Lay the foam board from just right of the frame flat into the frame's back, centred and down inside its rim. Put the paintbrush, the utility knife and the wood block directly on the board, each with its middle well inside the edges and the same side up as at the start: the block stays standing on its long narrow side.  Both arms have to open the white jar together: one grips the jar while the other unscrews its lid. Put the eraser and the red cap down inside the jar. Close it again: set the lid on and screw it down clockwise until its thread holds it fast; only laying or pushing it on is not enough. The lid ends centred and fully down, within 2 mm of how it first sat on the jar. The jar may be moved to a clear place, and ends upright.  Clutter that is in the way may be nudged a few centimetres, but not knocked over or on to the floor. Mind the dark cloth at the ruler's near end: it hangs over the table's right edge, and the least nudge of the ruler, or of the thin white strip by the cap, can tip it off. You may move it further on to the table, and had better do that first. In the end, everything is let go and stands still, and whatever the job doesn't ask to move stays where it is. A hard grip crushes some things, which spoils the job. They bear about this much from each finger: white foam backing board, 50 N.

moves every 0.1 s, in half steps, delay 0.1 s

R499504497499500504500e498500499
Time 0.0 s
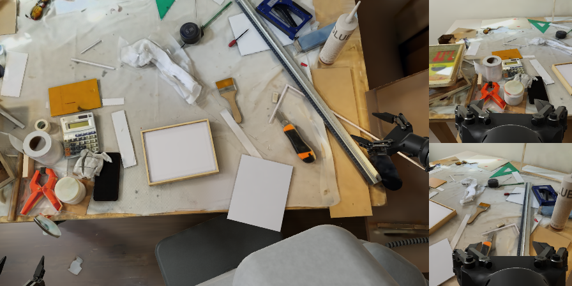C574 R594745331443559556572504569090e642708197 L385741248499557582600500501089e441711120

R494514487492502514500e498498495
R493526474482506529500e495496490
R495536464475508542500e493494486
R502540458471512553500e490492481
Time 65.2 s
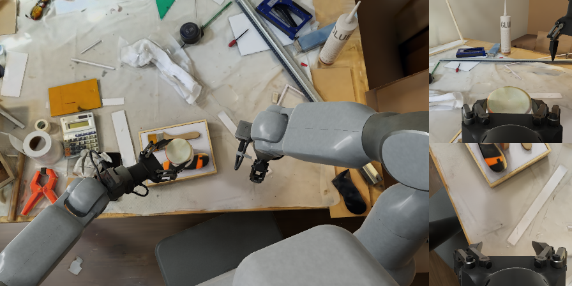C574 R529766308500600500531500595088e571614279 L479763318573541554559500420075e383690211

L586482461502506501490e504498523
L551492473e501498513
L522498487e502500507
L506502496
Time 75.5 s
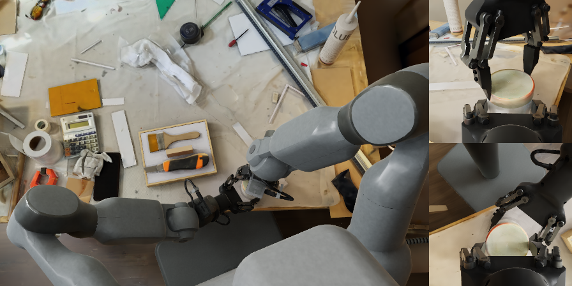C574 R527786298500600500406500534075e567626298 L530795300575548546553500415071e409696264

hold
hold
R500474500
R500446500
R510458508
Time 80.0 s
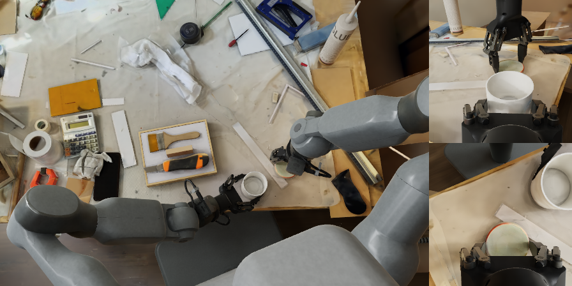C574 R554798314500600499406500534075e600642305 L530795300575548546553500415071e409696264

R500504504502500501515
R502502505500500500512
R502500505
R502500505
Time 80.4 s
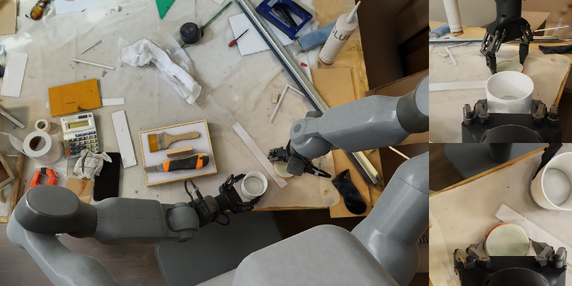C574 R553799314499600499406500533088e600643305 L530795300575548546553500415071e409696264

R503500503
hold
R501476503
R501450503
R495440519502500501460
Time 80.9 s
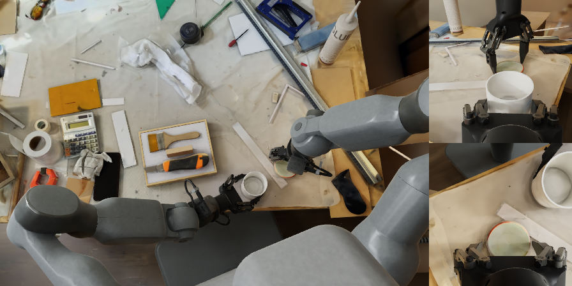C574 R554796314500600499406501534088e601641304 L530795300575548546553500415071e409696264

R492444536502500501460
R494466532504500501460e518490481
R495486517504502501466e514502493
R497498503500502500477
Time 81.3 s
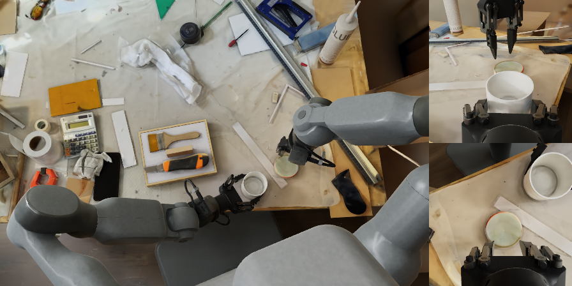C574 R553788318500600500406500534041e603636298 L530795300575548546553500415071e409696264

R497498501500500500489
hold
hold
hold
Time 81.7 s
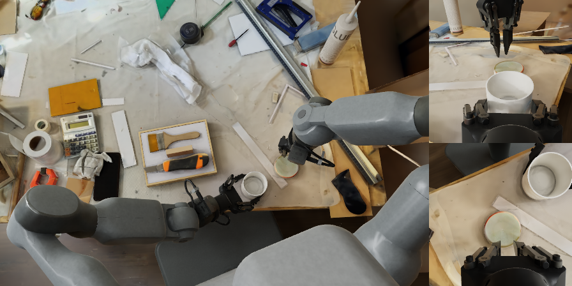C574 R553788318500600500406500534024e603637299 L530795300575548546553500415071e409696264

R505506536508498497500e484500509
R513518625529496488500e443502531
R512526715550488481500e396510558
R486522748559478480500e368526568
R457516717552472484500e372538563
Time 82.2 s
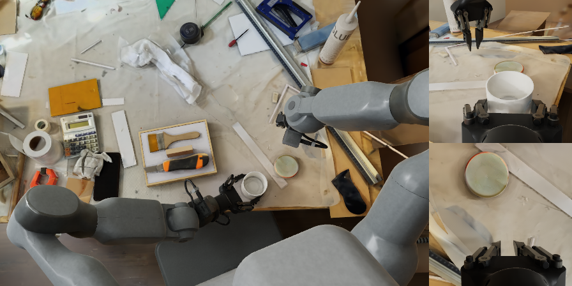C574 R554790350507596526404499529024e592638305 L530795300575548546553500415071e409696264

R450514637532476489500e408534543
R473510552513490494500e456518519
R493506506
hold
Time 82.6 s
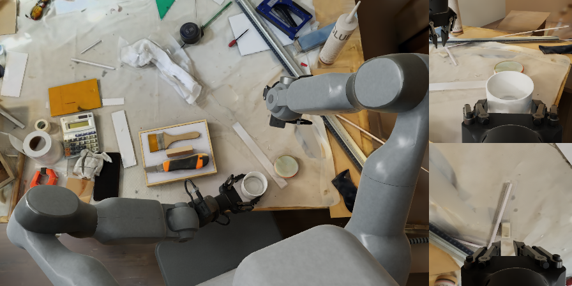C574 R547792374508588546401500517024e576643313 L530795300575548546553500415071e409696264

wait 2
R502510501
R503518503500502500500
R503524503
R499524502
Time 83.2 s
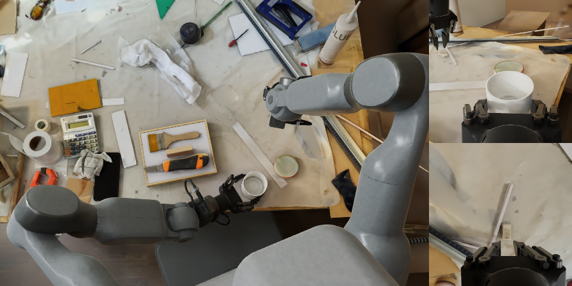C574 R548794375508588546402500517024e575644314 L530795300575548546553500415071e409696264

R500524500
R500518500
R500512500
R497510501
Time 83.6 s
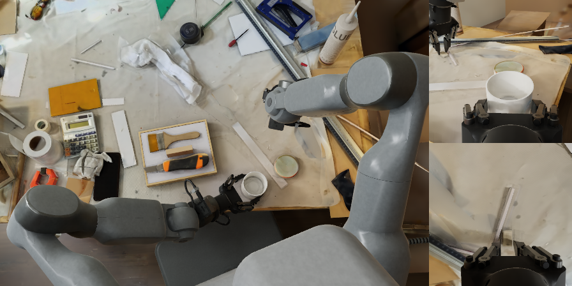C574 R548798375509588546402500518024e574647315 L530795300575548546553500415071e409696264

R497506501500500500476
R498504499500500500476
R499502497499500502484
R499502497497500501484
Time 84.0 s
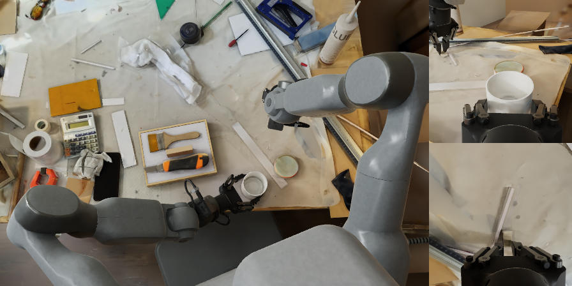C574 R548798375508588547402500518016e574648316 L530795300575548546553500415071e409696264

R501502498498500499484
R501472498
R501442498
R498450506
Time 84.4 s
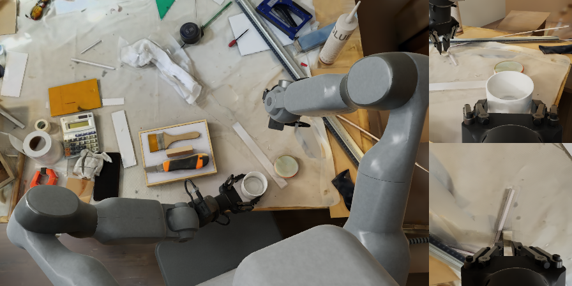C574 R548796374509589545402501518016e575646315 L530795300575548546553500415071e409696264

R499478508
hold
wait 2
R482496469492498503490e506490491
R434484384476490508490e514470475
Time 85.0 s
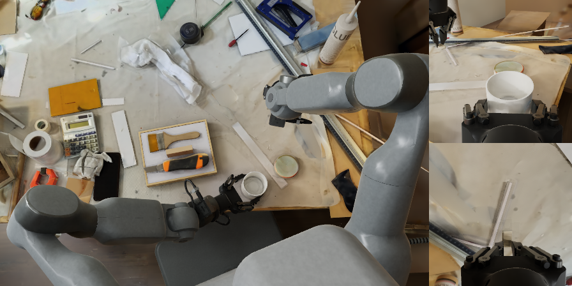C574 R547791374508589545402500517016e576642312 L530795300575548546553500415071e409696264

R389462284456476508490e524446456
R381436219448460507490e531434439
R415418209452452502490e535434432
R463424249462454498490e531444437
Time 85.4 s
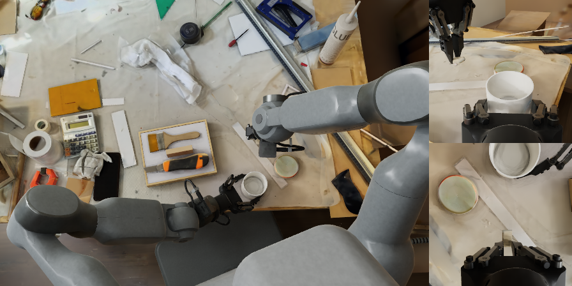C574 R529784327500599514400500498016e580633304 L530795300575548546553500415071e409696264

R491446342477466498490e522464455
R500476440492486499490e511484478
R499492491
R499498502
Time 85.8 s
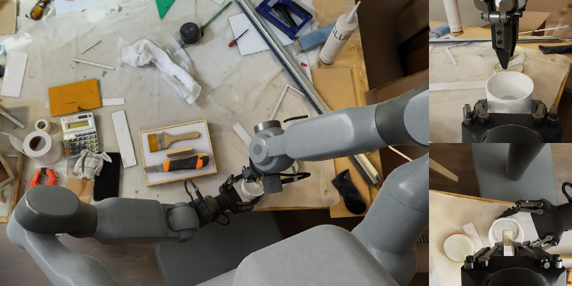C574 R527775299500600499402500479016e584626296 L530795300575548546553500415071e409696264

hold
hold
R500512500
R500524500
R501532498
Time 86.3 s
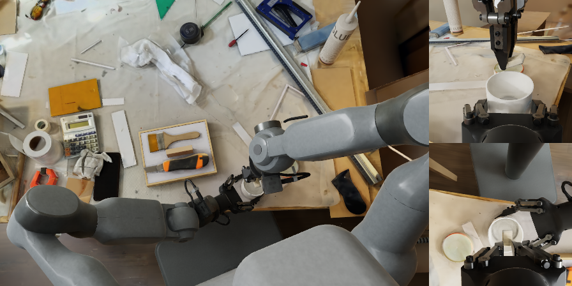C574 R527776299499600500402499479016e584627297 L530795300575548546553500415071e409696264

R501532498
R502520501
R502522501
R499528502
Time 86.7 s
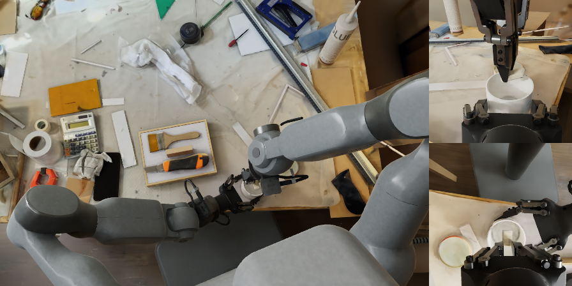C574 R527781299500600499402499479016e581630301 L530795300575548546553500415071e409696264

R503532499
R503532499
R502522501
R503522499
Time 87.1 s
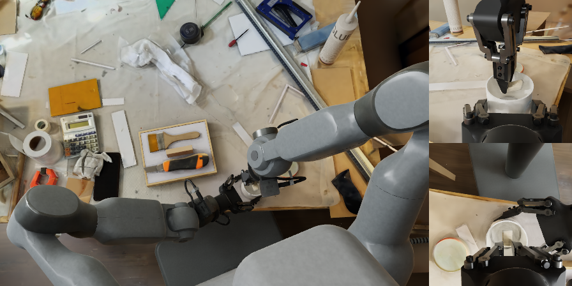C574 R527787299500600499402499479016e577633304 L530795300575548546553500415071e409696264

R499526502
R501532498
R502532501
R503522499
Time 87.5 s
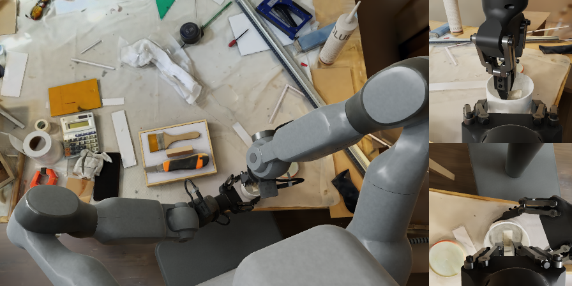C574 R527792299499600499402499479016e575636308 L530795300575548546553500415071e409696264

R502514501
R499510502
R499508502503500499514
R499504502502498501510
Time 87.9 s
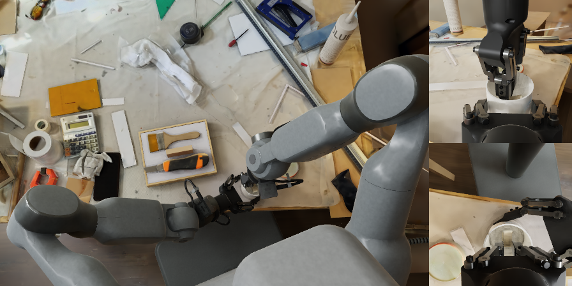C574 R527794299500600500402500480016e573638309 L530795300575548546553500415071e409696264

R499502497500498500508
hold
hold
hold
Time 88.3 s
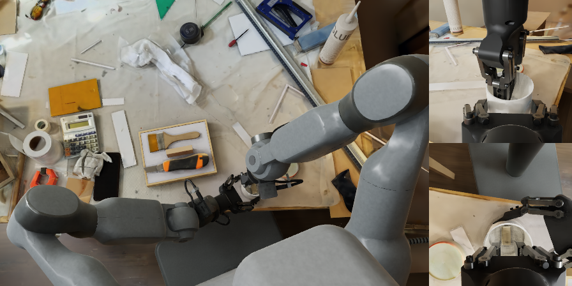C574 R527794299500600500402500479025e573638309 L530795300575548546553500415071e409696264

hold
R500472500
R500442500
R495426507
R493426508
R500434522501500503507
